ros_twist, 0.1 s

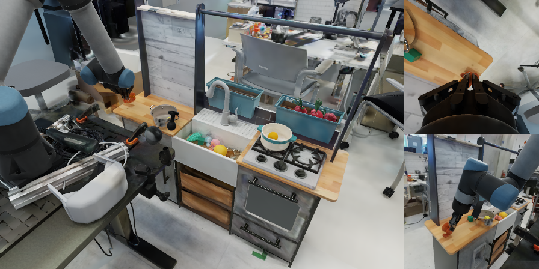R 586 229 78, 27 11 -96, -54 84 -5, 7. Camera -203 -747 758, 66 43 -62, 54 -84 0

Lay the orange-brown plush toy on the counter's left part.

twist: {linear: {x: 0.001, y: 0.001, z: -0.031}, angular: {x: 0.00, y: 0.00, z: 0.00}}
gripper: {position: 0.000}
